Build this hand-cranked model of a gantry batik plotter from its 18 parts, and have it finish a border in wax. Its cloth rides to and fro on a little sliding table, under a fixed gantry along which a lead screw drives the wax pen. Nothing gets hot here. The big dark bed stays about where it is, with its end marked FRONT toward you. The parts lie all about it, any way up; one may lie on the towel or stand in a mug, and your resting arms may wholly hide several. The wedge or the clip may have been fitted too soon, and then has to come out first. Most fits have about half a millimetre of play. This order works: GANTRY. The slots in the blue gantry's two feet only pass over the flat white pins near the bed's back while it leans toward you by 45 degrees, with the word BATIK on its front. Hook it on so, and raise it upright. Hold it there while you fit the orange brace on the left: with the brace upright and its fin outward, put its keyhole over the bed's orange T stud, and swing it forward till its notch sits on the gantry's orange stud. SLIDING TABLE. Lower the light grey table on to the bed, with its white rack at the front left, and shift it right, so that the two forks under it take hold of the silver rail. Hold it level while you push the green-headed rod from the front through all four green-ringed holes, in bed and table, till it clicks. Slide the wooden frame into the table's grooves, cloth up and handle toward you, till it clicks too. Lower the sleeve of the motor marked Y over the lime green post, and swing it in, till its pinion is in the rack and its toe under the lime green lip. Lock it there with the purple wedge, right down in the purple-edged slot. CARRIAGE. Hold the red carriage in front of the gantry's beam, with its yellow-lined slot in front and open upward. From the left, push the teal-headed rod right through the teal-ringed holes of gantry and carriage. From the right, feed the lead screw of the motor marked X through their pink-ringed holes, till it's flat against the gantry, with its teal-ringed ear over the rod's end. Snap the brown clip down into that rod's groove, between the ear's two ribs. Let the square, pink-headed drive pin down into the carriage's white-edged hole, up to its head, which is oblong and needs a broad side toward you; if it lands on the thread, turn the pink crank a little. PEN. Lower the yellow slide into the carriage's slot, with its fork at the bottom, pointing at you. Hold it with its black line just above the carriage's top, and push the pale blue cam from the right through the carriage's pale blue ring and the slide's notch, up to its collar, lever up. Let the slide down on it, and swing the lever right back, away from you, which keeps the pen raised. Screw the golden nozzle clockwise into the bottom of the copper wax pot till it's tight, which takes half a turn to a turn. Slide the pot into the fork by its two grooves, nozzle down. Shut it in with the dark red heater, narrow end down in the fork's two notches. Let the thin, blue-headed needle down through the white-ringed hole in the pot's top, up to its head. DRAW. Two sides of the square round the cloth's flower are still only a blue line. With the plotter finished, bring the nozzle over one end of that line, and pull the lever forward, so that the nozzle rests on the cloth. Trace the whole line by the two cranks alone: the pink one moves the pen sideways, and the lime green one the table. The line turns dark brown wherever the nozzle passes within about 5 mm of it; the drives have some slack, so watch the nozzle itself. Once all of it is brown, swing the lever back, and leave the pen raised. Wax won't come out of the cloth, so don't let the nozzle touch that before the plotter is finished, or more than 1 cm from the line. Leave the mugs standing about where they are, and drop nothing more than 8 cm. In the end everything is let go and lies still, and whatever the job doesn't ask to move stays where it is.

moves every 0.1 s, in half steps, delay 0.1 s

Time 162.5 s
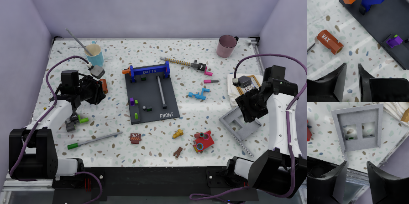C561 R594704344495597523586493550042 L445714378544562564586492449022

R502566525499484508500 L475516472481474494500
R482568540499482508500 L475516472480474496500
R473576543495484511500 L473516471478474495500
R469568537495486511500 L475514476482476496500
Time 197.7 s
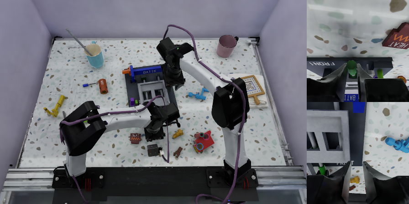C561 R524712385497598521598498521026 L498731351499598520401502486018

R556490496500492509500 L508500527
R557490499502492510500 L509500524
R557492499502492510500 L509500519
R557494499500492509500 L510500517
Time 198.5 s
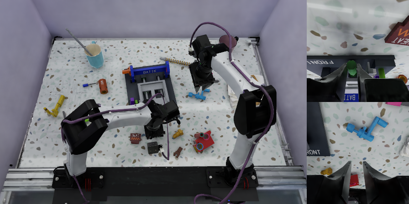C561 R553708382497598520597498523026 L498731353498598522401501485018

R559500491497490507500 L510498507
R533502490496492509500 L510498507
R535504489494492508500 L511498505
R541504492496492509500 L511498505
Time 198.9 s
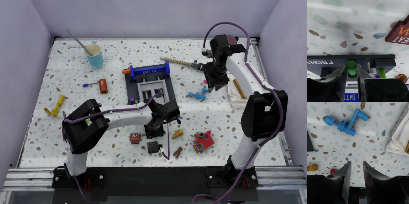C561 R565707381498598520597497524026 L498731353497598522401500485018

R552506492496492509500 L509498504
R562504492496494509500 L508498506
R563500497499492508500 L508498506
R558500497499490508500 L508498506
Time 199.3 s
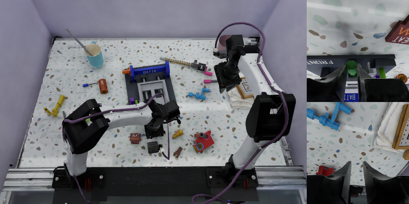C561 R578706380498598519597498524026 L498731353497598522401500485018

R558504501498490510500 L509498504
R560506507498490510500 L509498504
R562506514500490511500 L509498504
R563506516500490509500 L508498506
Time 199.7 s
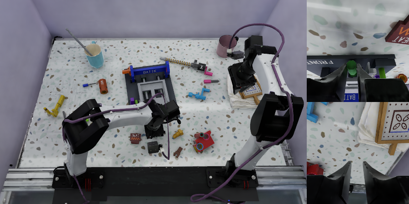C561 R592706377498598518597497525026 L498731353497598522401500485018

R565510522500490509500 L508498506
R566518520499490508500 L508498506
R567524522499494508500 L508498506
R566526524501496507500 L508498506
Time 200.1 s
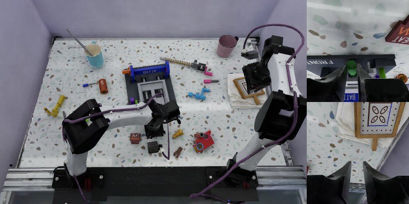C561 R606705377499598518597496526026 L498731354497598522401500485018

R560526528503498508500 L508498506
R546524531505498509500 L509498504
R522534529502498510500 L509498504
R501544527502496510500 L507498503
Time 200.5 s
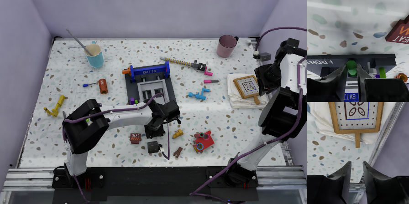C561 R618707376500598517597495524026 L498731354497597523401500485018

R490548524502498512500 L508498501
R487554520502498512500 L508498501
R487554516499500513500 L509498500
R487552516499500513500 L508498501
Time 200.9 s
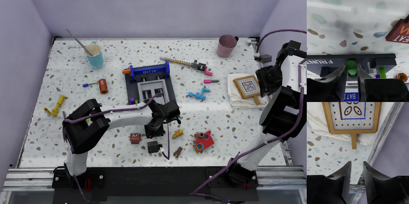C561 R619711376500599517597495526026 L498731354496597523401500485017

R485546520500500511500 L508498501
R484542521499500513500 L501498498
R482538521501500513500 L497498497499500497490
R484534521502500512500 L493498495
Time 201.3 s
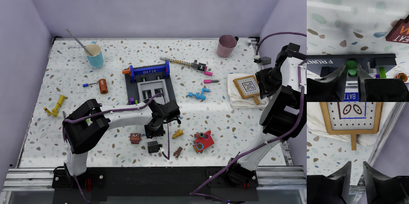C561 R619712375500599516596496526026 L498731354496597523401500485017

R482532521502502512500 L493498495
R480530522502502512500 L494498493
R480528520502502512500 L494498493
R481526518500500511500 L494498493
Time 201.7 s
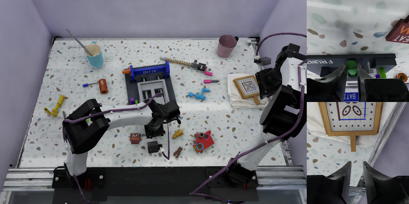C561 R619714376499599517597497526026 L498731354496597523401500485017

R485520513499502508500 L494498493
R490510509 L494498493
R493500506 L494498493
R494494504 L494498493
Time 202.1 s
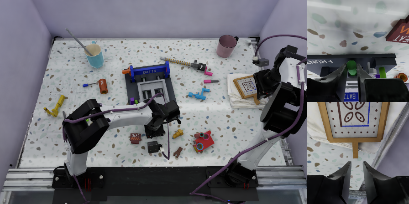C561 R618717377495599516597501525026 L498731354496597523401500485017

R497494503 L494498493
R498494504 L494500493
R499494502 L494498493
R502494501 L494498493
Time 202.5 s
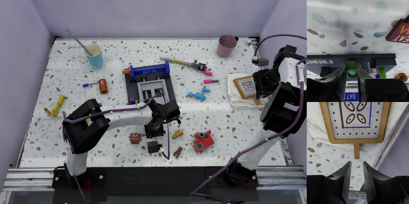C561 R617717378495599516597501525026 L498731354496597523401500485017

R502494501 L494498493
R502494501 L494500493
R502494501 L494500493
R502494501 L494498493
R502494501 L494500493
R502494501 L494500493
R502494501 L497500501
R503494499 L501500507496502498490
R503496499 L501500513
L500500515
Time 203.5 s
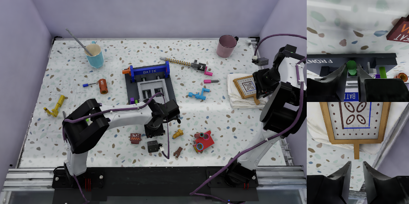C561 R617717378495598517597501525026 L497731356497597523401500485018

L502500512
L502498516497500497490
L502498510
L498498504
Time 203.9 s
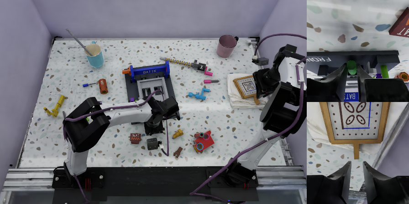C561 R617716378495598517597500525026 L497731357496597523401500485017

L493498501498500499490
L493498501
L493500501
L493500501
L495498502
L495500502
L495498502
L495498502
L495498502
L493498501
L495498502
L495498502
L495498502
L495498502
L498498506
L502496510499500497490
L504496511
L503498512
L501498513
L497498512
L492498509
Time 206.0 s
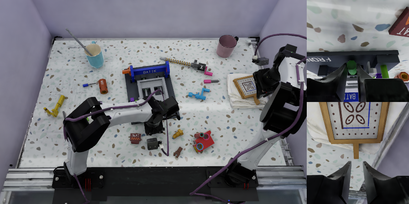C561 R617716378496598517597500525026 L497731357496597523401499485017

L492498509
L492498509
L492498509
L492498509
L492498509
L492498509
L492500509
L492498509
L492498509
L492498509
L492498509
L492498509
L492498509
R503520503504500502513 L492498509499500497514
R507538505506498501513 L492498509499500497510
R501558494503498503510 L485500504497498501509
R495574482498500506500 L471504487492494508500
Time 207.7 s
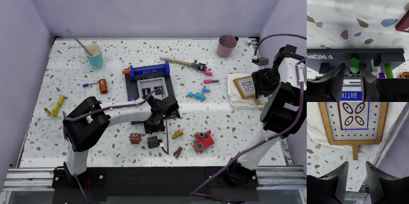C561 R617720378496598517597500526038 L498731361499597526401503486028

R495558487 L480482461491496507500
R497536497 L490460443491496507500
R499522502 L492454438491496507500
R498522499 L500442445483490495500
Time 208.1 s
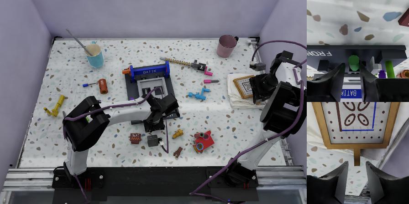C561 R617723377496598517597500526038 L498728361497596528401501485028

R495522496 L506440457474486480500
R495522496 L489450480465476474500
R494520493 L460472491456468476500
R494514498 L440488498450462478500
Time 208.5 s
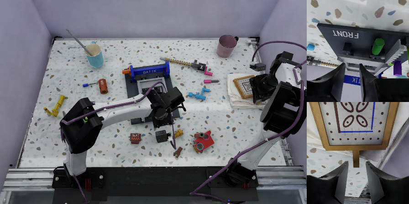C561 R617725377495598518597500525038 L508716367519594529405525481027

R496512498 L438492493448462475500
R496508498 L444492478445466472500
R498508499 L448488469445466467500
R499508497 L443492456442466468500
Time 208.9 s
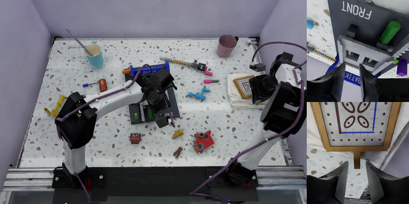C561 R617725377494598518597501525038 L505713376531592524413538467027

R499508497 L438498447439466469500
R499504497 L440498441438466467500
L441502440435468465500
L443502436434468462500
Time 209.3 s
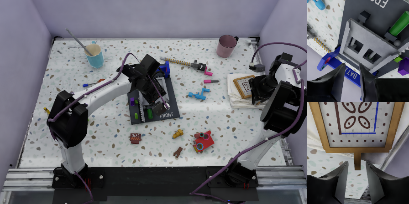C561 R617726377494598517597502525038 L501706383550584521431553451027

L445502430434468462500
L449502427432470462500
L454500425432470460500
L455500428431472457500
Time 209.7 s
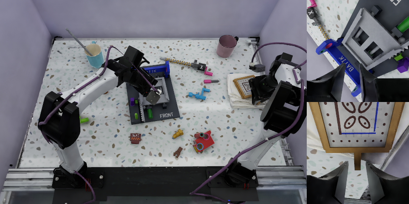C561 R617726377494598517597502525038 L496701386562575520448560439027

L456502426430472454500
L458500425430472454500
L461496424431474453500
L463494425432474451500
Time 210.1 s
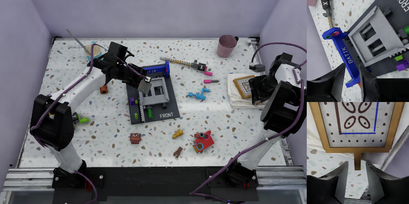C561 R617726377494598517597502525038 L489696389576561524474562426027

L465492426431476448500
L465494426431476448500
L467494427432478446500
L467494425430480445500
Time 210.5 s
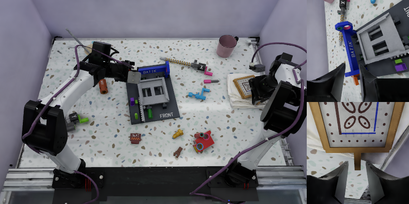C561 R617726377494598517597502525038 L482690391584545530499558418027

L467492427431480444500
L467492427433482444500
L467494425433482444500
L466496422433484443500
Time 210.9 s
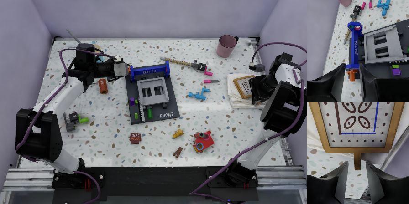C561 R617726377494598517597502525038 L475685391588529538520549415027

L463498420433486443500
L462502418433488444500
L464504417435492448500
L476512420439496456500
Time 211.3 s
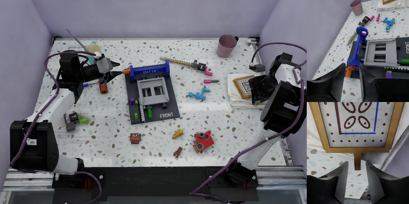C561 R617726377494598517597502525038 L466678387587511547542532415027

L483524425443500464500
L486536433447502472500
L488548438447502477500
L489554441448502479500
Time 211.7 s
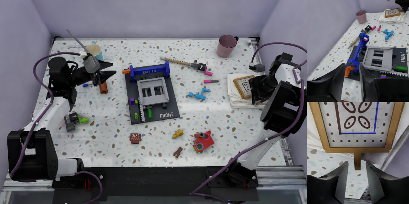C561 R617726377494598517597502525038 L462674384586503551548526416027

L493556440448504479500
L494558443449504482500
L494558445449504482500
L495560446449504482500
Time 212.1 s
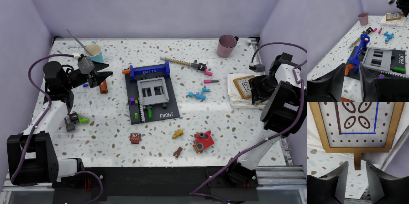C561 R617726377494598517597502525038 L459674383585501553551523417027

L499562447450506485500
L506564450450506485500
L510564452451508487500
L512566453451508487500
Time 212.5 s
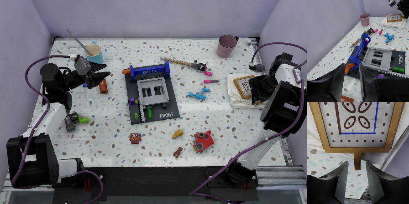C561 R617726377494598517597502525038 L458673382584499554553522418027

L511566455451508487500
L511566455451508487500
L510562461453508488500
L506550470460506491500
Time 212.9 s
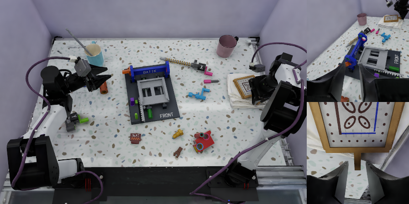C561 R617726377494598517597502525038 L459676379585501552551515416027

L504540480467504495500
L502532486473502497500
L501526492481500498500
L501520494486500498500
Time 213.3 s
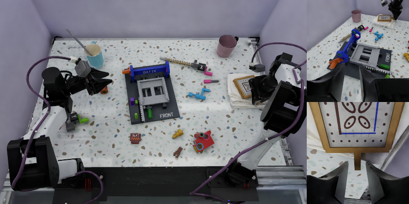C561 R617726377494598517597502525038 L459680377586504550550504414027

L499512497491500500500
L500508500
hold
L498496504
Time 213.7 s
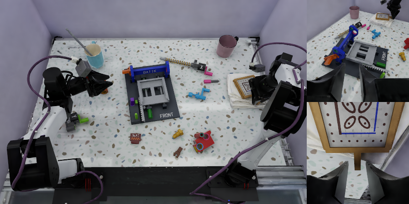C561 R617726377494598517597502525038 L459682376586507550550498414027

L498494504506500501500
L500492504506500501500
L500492504506500501500
L500492504506500501500
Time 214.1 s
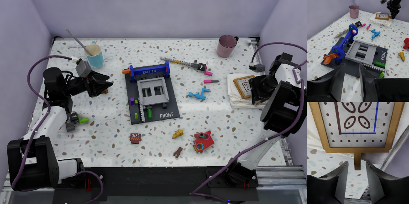C561 R617726377494598517597502525038 L459682376586507550550498414027

L500494504
L498496504
L499498502
hold
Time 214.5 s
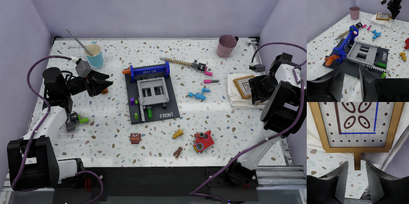C561 R617726377494598517597502525038 L459681376586506550550501414027

hold
hold
hold
R500500500500500500462
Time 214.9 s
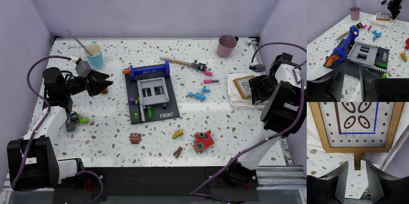C561 R617726377494598517597502525038 L459681376586505550550501414027

R500500500500500500462
R500500500500500500475
R500500500500500500489
R500500500500500500489
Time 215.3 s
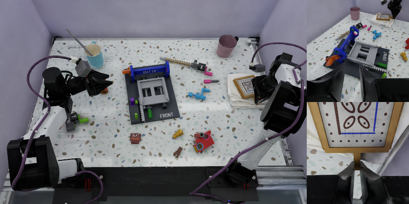C561 R617726376494598517597502525012 L459681376586506550550501414027

R500500500500500500489
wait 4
R501460503503504499490
R503420503505508498490
R475416491503508497490
R452424481503508497490
R433444469502508496490
R412462466501506498490
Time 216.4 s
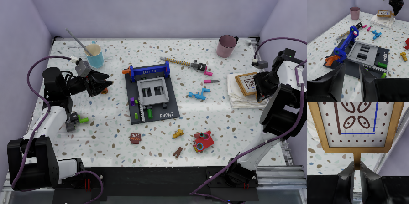C561 R612716374496598518597500522012 L459681376586506550550501414027

R405478467503508499490
R415484474504508500490
R419482476507510499490
R422482479510510498490
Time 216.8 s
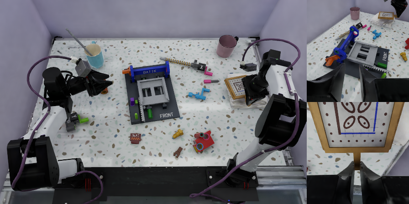C561 R599714368496599516598501522012 L459681376586506550550501414027

R420486478509510500490
R417488479509510500490
R417488481509512500490
R418492482509512500490
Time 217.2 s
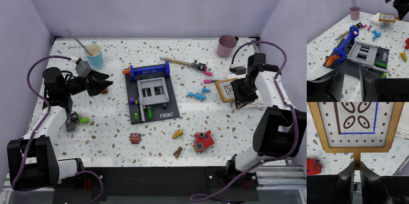C561 R586713363496599517598500521012 L459681376586506550550501414027

R417492481509512500490
R417494481509514500490
R418494482511514500490
R418496482511514500490
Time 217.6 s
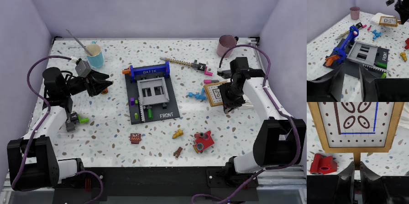C561 R572713358496598517598500520012 L459681376586506550550501414027

R418496482511514500490
R418496484510514502490
R416502483510514502490
R417504481508514501490
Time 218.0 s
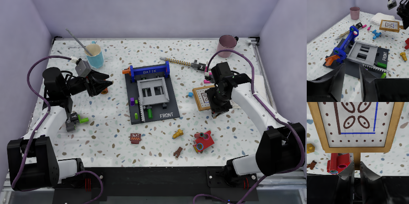C561 R559713353496598518598500519012 L459681376586506550550501414027

R417506481508514501490
R413500488510514502490
R411496494512514503490
R409494499514512504490
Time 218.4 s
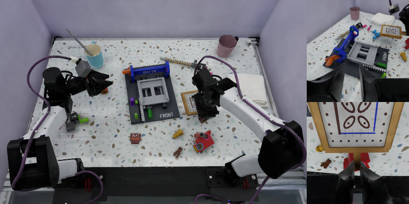C561 R546713347496598519598500519012 L459681376586506550550501414027

R428492510511512505490
R425490511513512506490
R420490509513512506490
R405496498513508506490
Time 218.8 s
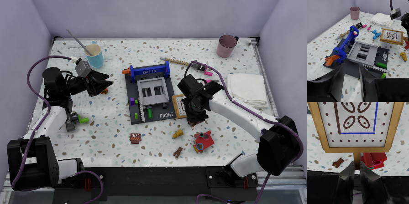C561 R535714343496598520598500517012 L459681376586506550550501414027

R423496501511508505490
R425498502513510506490
R420498502513512506490
R404500495512508507490
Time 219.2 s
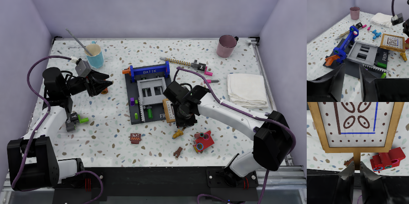C561 R526715340497598520599500517012 L459681376586506550550501414027

R420498502512508507490
R425502502510506507490
R430502505511504505490
R425504502511500505490
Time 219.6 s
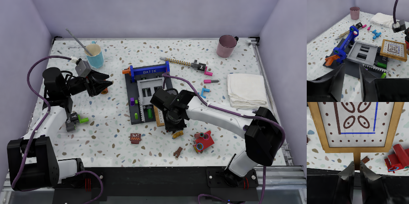C561 R516717337496598521599501517012 L459681376586506550550501414027

R428506499511498505490
R440502502510500507490
R459504515509502504490
R472504525507504503490
